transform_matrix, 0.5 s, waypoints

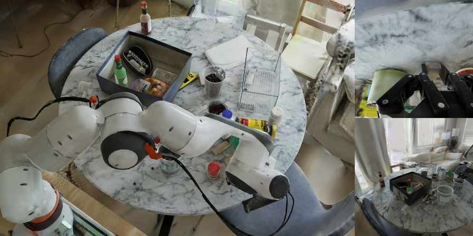R 506 -434 16, 34 47 -82, -81 58 0, 26. Camera -144 -608 1266, 48 32 -82, 56 -83 0
matrix: -0.476 -0.812 0.338 0.506 -0.663 0.583 0.469 -0.434 -0.578 -0.001 -0.816 0.016; gripper: 0.026

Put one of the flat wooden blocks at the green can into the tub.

matrix: -0.479 -0.812 0.334 0.489 -0.659 0.584 0.474 -0.427 -0.580 0.007 -0.815 0.057; gripper: 0.000
